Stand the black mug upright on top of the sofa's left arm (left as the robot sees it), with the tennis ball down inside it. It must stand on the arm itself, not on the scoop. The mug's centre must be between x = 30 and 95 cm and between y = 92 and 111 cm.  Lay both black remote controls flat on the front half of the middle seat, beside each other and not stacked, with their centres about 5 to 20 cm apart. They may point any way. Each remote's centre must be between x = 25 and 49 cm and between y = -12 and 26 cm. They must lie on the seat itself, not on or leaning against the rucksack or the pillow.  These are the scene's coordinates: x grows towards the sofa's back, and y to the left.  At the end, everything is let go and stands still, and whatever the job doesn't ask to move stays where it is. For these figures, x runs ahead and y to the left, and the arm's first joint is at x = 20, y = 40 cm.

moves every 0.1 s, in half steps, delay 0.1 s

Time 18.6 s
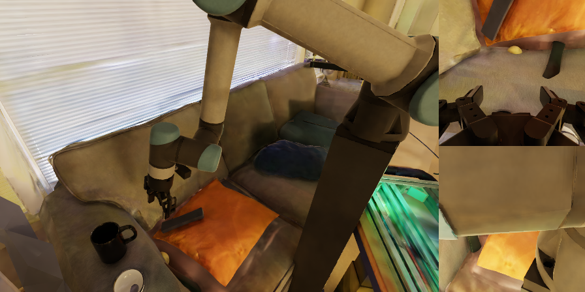C533 R453644377480598497571512431078

R508508502
R507508500
R506508501
R506508501
R504506502
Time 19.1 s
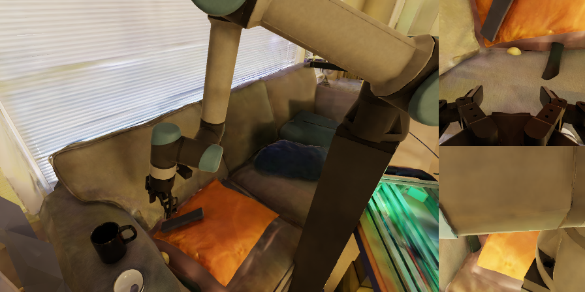C533 R454645377481598497571512431078

R503504501
hold
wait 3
R494516502
R479556504501500502500
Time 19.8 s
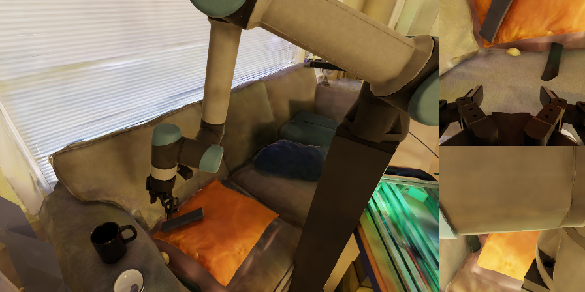C533 R454646377481598497571512431078

R462614508
R456664510
R464698507499498503500
R480708506
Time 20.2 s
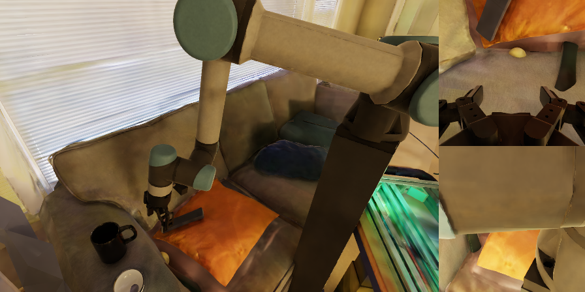C533 R448668379480598497571513431078

R498696501
R510660501
R513604498501500502500
R506546498
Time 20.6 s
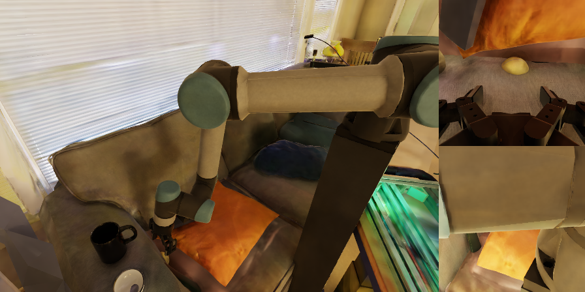C533 R447703379479598497571513431078

R502510499
hold
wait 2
R497510499
R497520499
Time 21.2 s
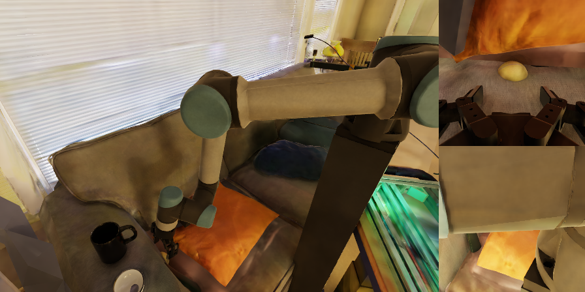C533 R447705379478598497571514431078

R496528498
R496530498
R493532497
R493534497
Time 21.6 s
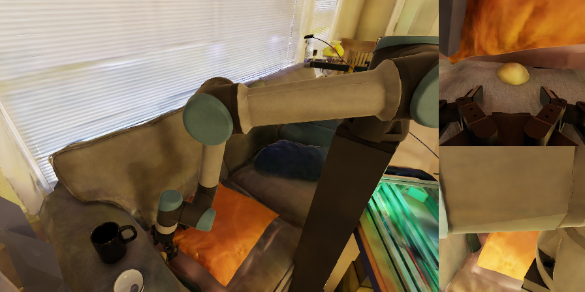C533 R446709379478597497571514431078

R495534496
R496532498
R496532498
R493532497
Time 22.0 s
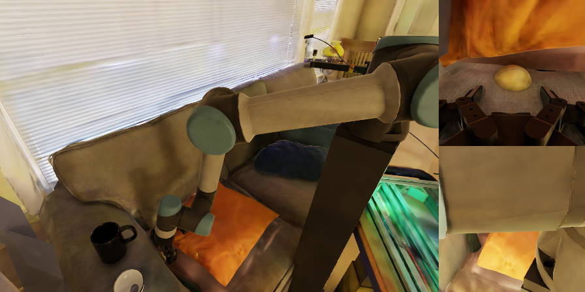C533 R445715379478597497571514431078

R495534496
R495532496
R496526498
R496520498
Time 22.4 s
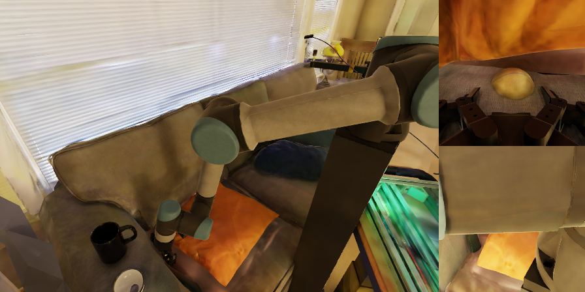C533 R444721379478597497571514431078

R499514498
R501512497
R501508497
R501506497
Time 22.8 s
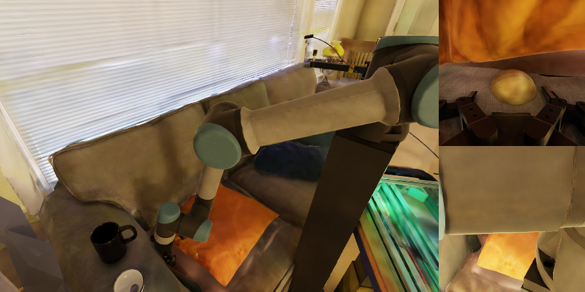C533 R443723379478597497571514431078

hold
R501500497
R501500497500500500460
R501500497500500500460
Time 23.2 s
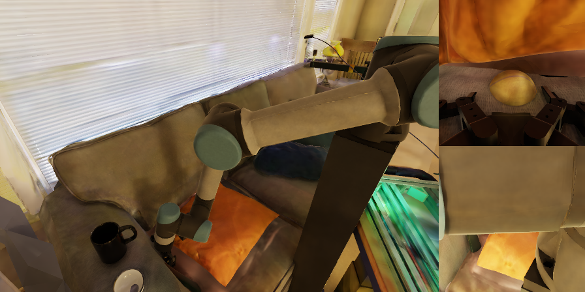C533 R444724378478598497571514431076

R500498500500500500460
R500498500500500500460
R497494499500500500460
R496494501500500500460
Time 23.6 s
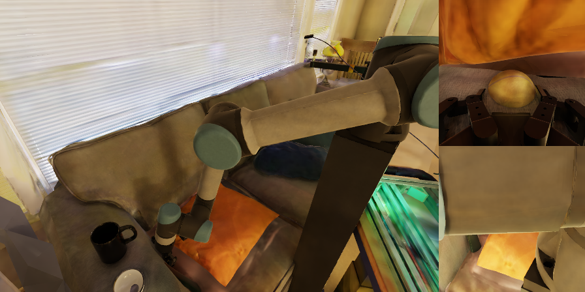C533 R444724378478598497571514431061

R498494501
R494496502
R494496502
R496496501
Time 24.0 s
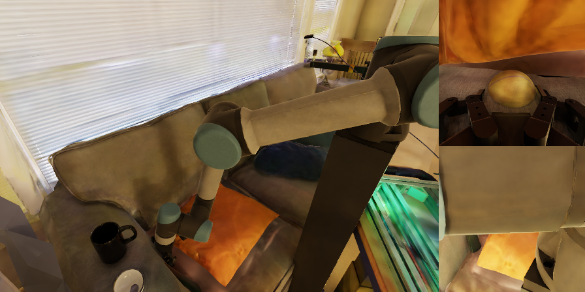C533 R444723378479598497571513431061

R496492501
R497488499
R496478501
R496468501
R494462502
R494462502
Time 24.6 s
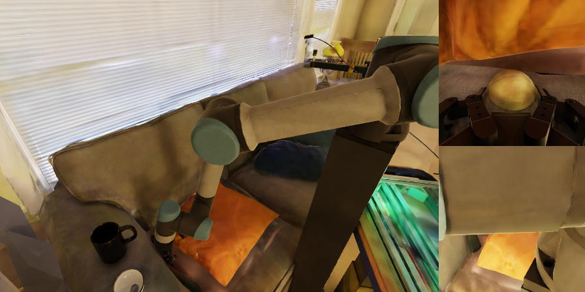C533 R445720378479598497571513431061

R494462502
R494460502
R492460503
R491462501
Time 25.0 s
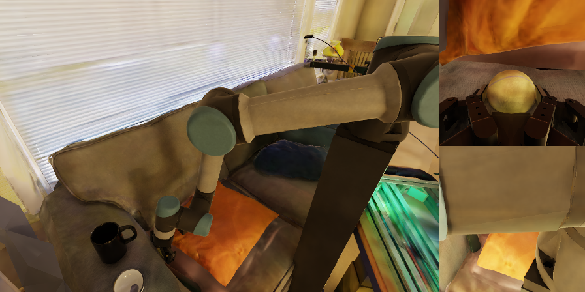C533 R445714378479598497571513431061

R492462503
R494462502
R494460502
R494460502
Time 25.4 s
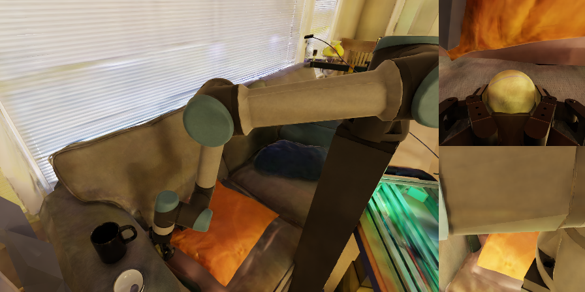C533 R445707378479598497571513431061

R492460503
R492462503
R494462502
R494462502
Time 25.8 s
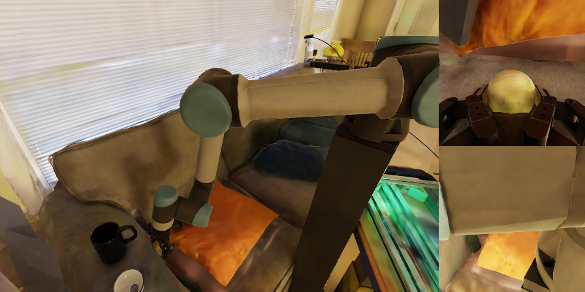C533 R445702378479598497571513431061

R494460502
R492460503
R494462502
R494462502
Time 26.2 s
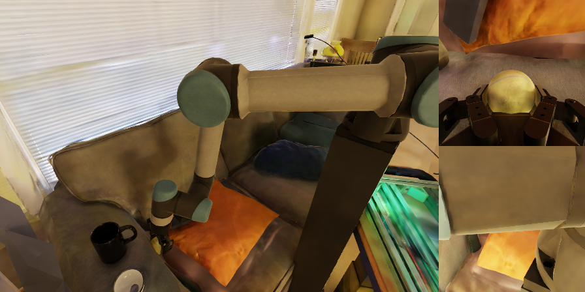C533 R445696378479598497571513431061

R494462502
R494460502
R494462502
R494460502
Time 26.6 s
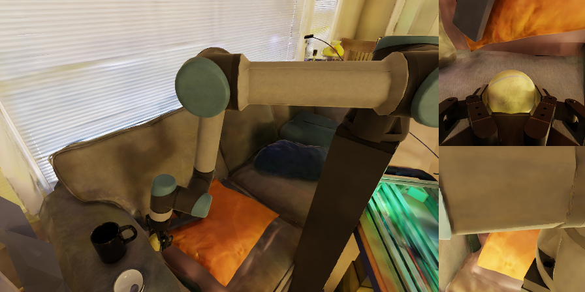C533 R445690378479598497571513431061

R494474502
R494484502
R494494502
R496494501
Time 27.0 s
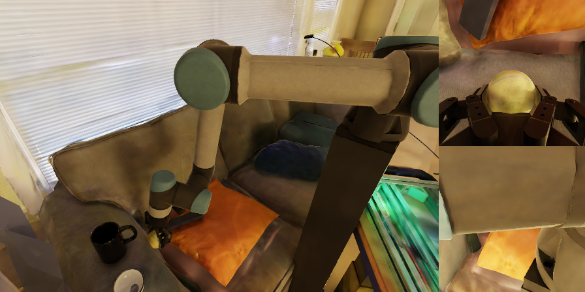C533 R444687378479598497571513431061

R496496501
R496496501
R496496501
R498496501
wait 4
R498486501
R502446503
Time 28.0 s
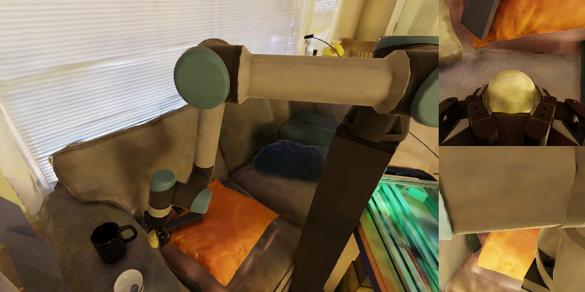C533 R444686378478598497571514431061

R510392505
R524344508
R540314507501500497490
R560304504
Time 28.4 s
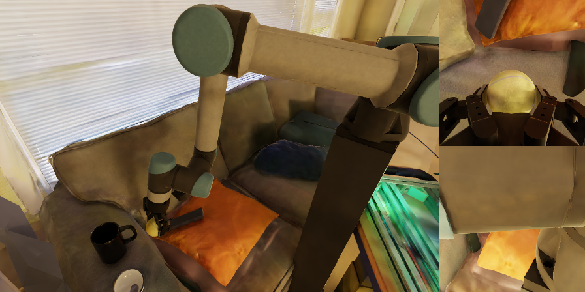C533 R447665379479598497571513431061

R574310500
R582336497499500498490
R573372495
R553422497
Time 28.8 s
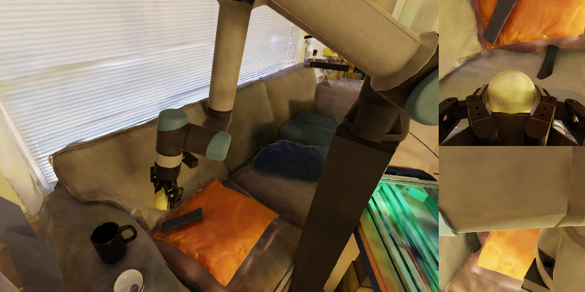C533 R460632378480598497572512431061

R525468498
R507494500
hold
hold
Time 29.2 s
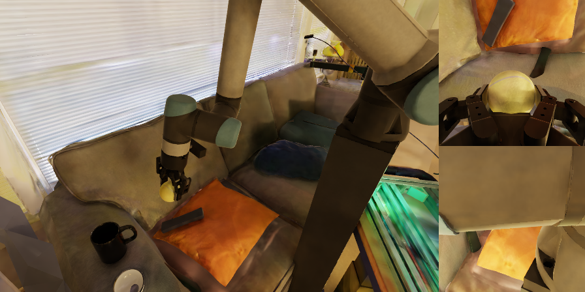C533 R465625378480598497572512431060

hold
R493504500
R470510494499502496490
R436518482499502491490
R407524468500502488490
R389524455500500486490
R382518444502500484490
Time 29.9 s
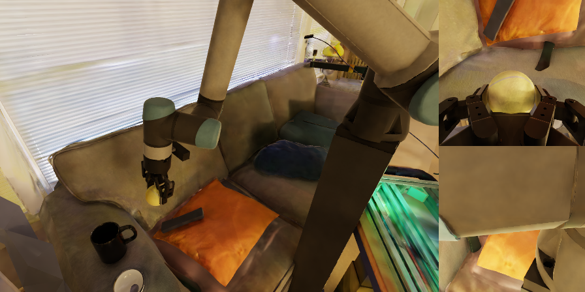C533 R452627374485599497571509431060

R381508435503500483490
R388500428505500485490
R403494425503500486490
R423490431503500486490
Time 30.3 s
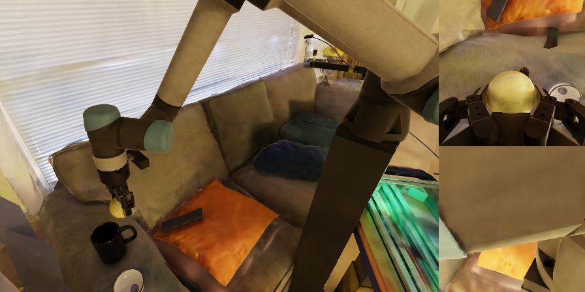C533 R427627361495600499572503431060

R446490442502500489490
R470496462503500493490
R491504482
R501508494
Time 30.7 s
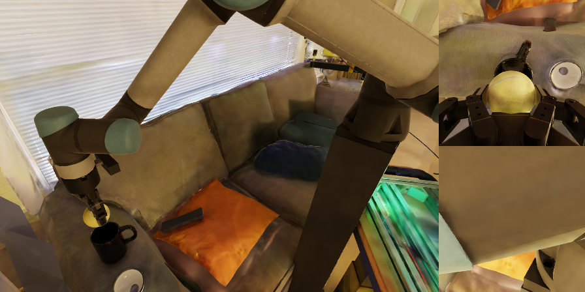C533 R419624354499600500572501430060

R505510497
R505510497
R505510497
R505510497
R503506498
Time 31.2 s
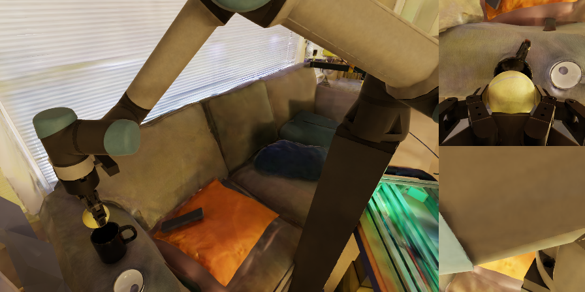C533 R419625353499600500572500430060

hold
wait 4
R500510500
R500518500
R500528500
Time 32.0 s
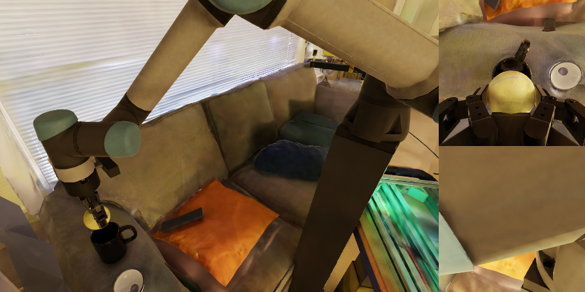C533 R420626353500600500572500430060

R498530501
R498532501
R498532501
R498532501
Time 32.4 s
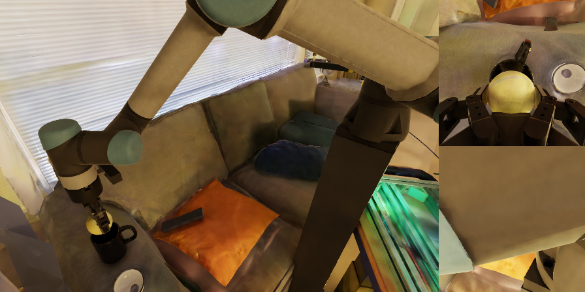C533 R420632353500600500572500430060

R498532501
R498524501
R498518501
R498512501
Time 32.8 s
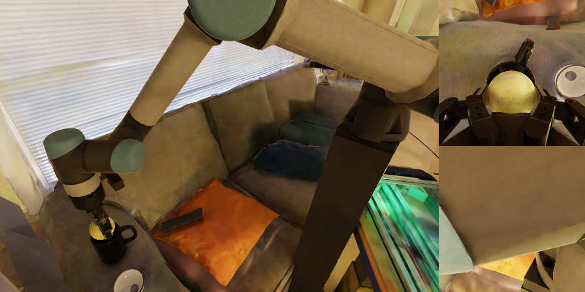C533 R420637353500600500572500430060

R498510501
R498506501
R498504501
hold
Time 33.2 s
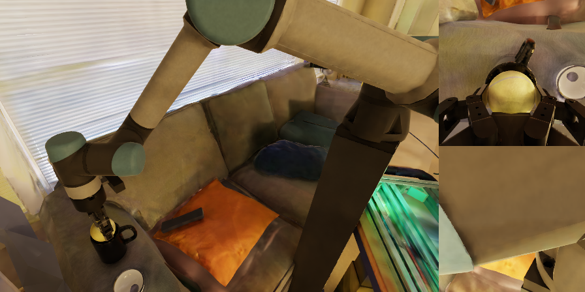C533 R420639353500600500572500430060

hold
R497498502500500500514
R498498501500500500513
R498500501500500500513
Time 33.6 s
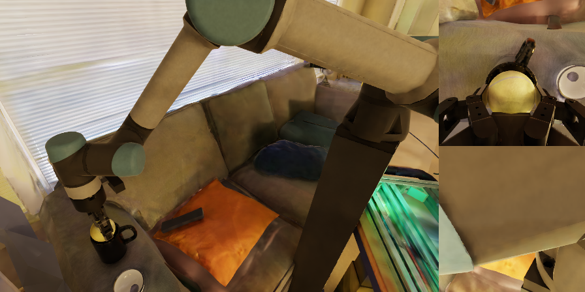C533 R420639353500600500572500430063

R500500500500500500507
hold
hold
hold
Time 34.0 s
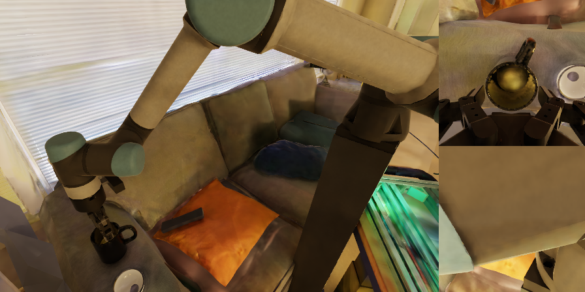C533 R420639353500600500572500430073

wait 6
R498488501
R498476501
R498466501
R500464500
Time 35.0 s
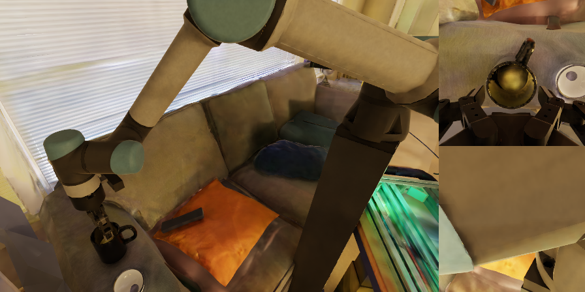C533 R420636353500600500572500431073

R500474500
R498474501500500500493
R498472501500500500493
R498464501500500500494
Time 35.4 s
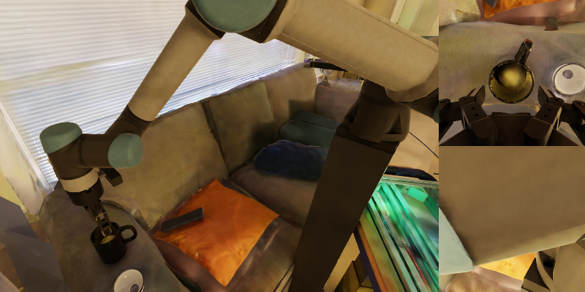C533 R420632353500600500572500431069

R500462500
R498474501
R498486501
hold
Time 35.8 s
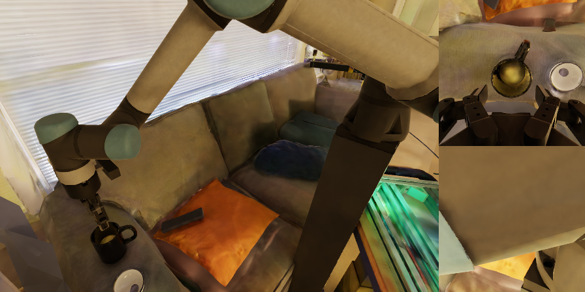C533 R420627353501600500572500431066

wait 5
R508502505
R530512509500506500500
R560524518500512500500
R591532526500518500500
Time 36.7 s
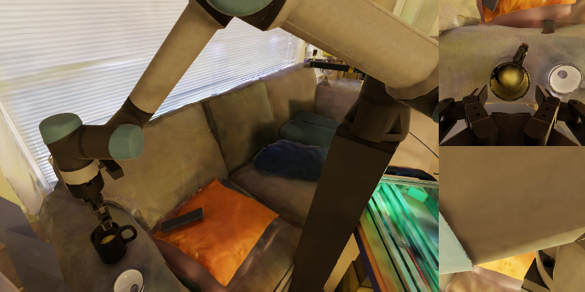C533 R425629355501600500570500428066

R617532533500522500500
R638528532499524503500
R651522530499526503500
R653512526501524502500
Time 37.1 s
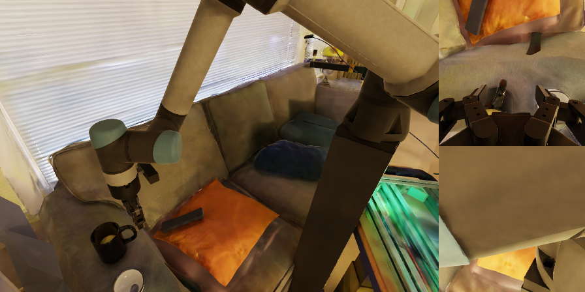C533 R450635360500600500559500419066

R648504522500524500500
R631496517500520500500
R603492511498516501500
R564492506500510500500
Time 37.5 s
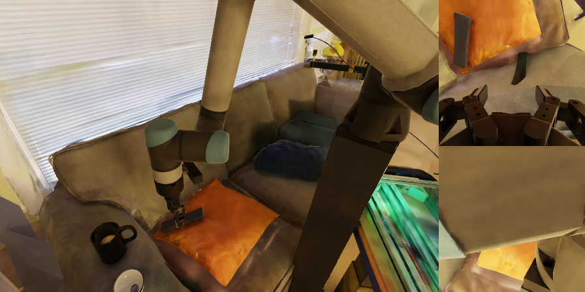C533 R475635364501600500547500412066

R525496502
hold
hold
hold
